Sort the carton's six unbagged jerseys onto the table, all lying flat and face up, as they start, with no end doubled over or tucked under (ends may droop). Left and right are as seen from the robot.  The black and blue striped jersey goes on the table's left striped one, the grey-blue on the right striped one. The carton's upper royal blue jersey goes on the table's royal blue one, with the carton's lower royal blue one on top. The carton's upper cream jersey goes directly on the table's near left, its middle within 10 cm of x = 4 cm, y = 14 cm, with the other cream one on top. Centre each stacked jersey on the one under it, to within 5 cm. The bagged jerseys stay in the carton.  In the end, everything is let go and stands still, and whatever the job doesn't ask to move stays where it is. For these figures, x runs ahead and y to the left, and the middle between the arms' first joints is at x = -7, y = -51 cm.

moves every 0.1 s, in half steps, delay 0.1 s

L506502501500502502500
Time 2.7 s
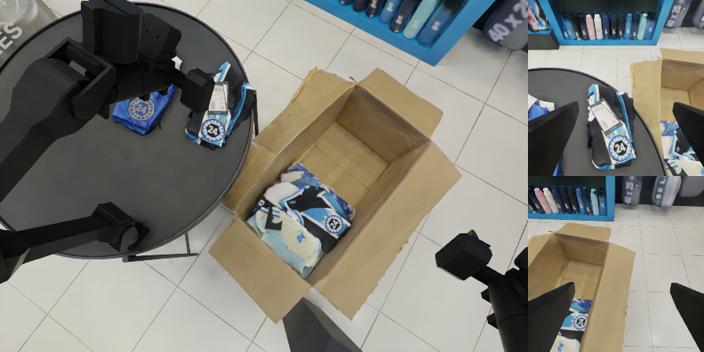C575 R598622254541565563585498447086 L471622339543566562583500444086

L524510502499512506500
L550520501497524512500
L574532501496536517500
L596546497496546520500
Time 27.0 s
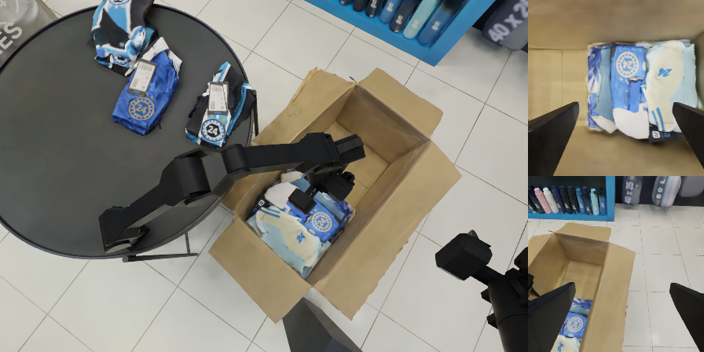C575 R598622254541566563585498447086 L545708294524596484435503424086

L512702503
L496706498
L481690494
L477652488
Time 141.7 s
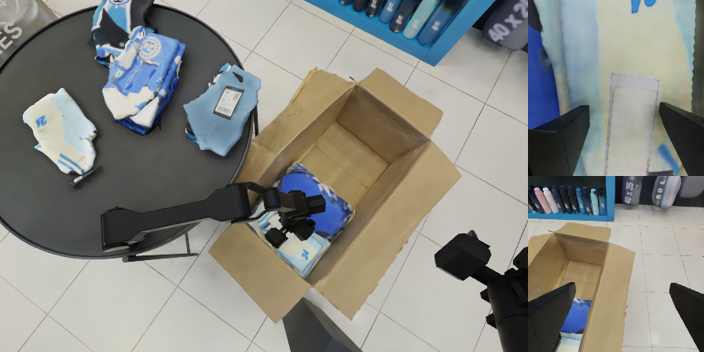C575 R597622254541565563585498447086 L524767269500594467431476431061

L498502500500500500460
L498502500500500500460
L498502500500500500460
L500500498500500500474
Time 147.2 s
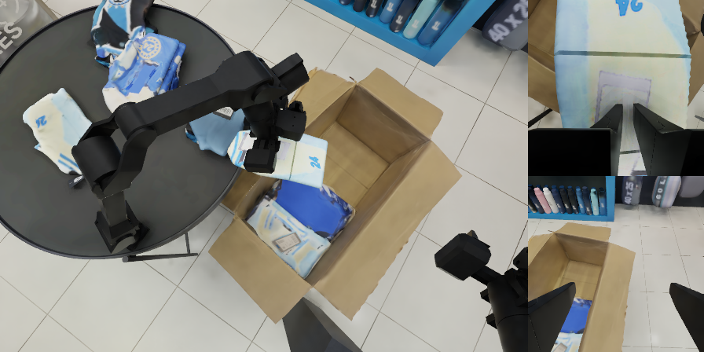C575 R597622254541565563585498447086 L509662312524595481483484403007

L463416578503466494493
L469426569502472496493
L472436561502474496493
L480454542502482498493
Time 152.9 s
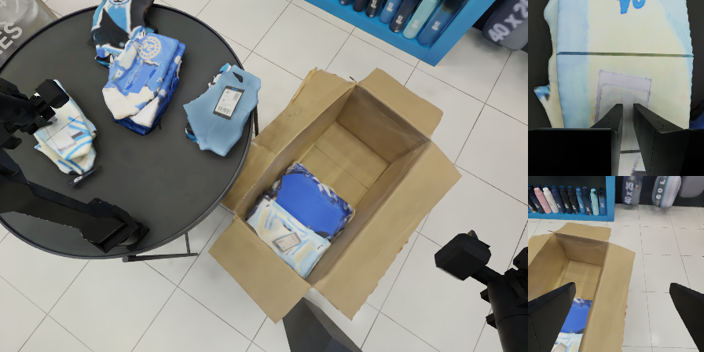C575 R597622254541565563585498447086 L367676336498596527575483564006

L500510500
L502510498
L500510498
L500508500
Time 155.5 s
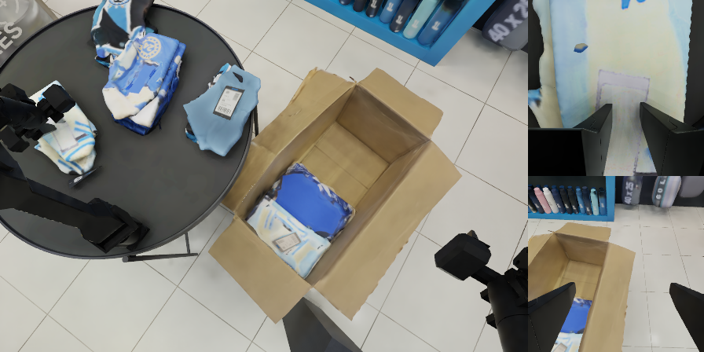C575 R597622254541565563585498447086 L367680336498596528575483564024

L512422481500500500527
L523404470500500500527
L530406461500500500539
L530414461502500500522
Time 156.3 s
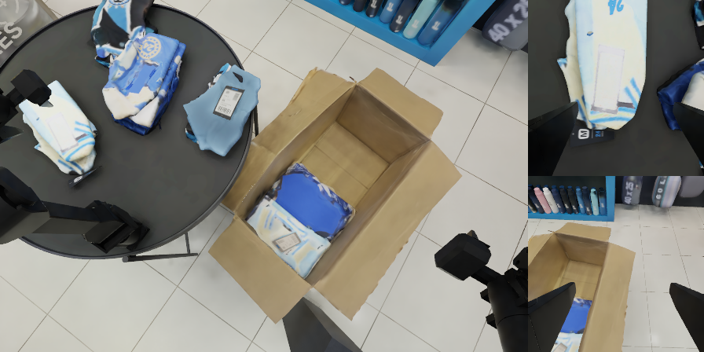C575 R597622254541565563585498447086 L374653327498596528575483564086

hold
hold
hold
hold
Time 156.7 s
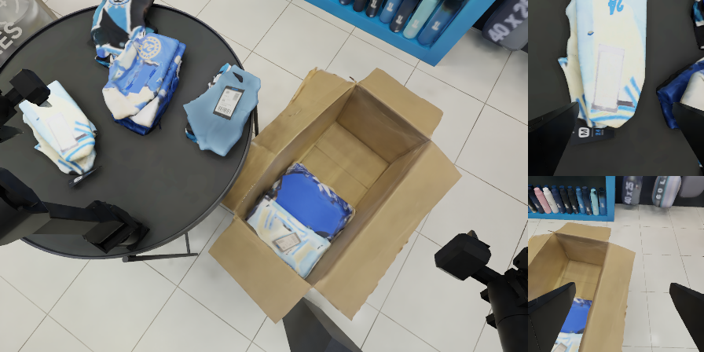C575 R597622254541565563585498447086 L374653327498596528575483564086

hold
hold
hold
hold
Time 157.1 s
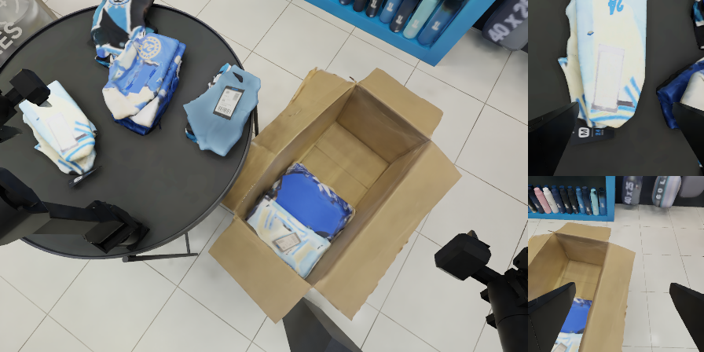C575 R597622254541565563585498447086 L374653327498596528575483564086

hold
hold
hold
hold
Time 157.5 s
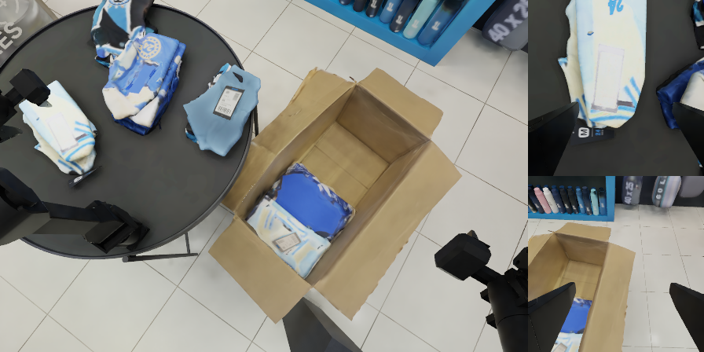C575 R597622254541565563585498447086 L374653327498596528575483564086

done
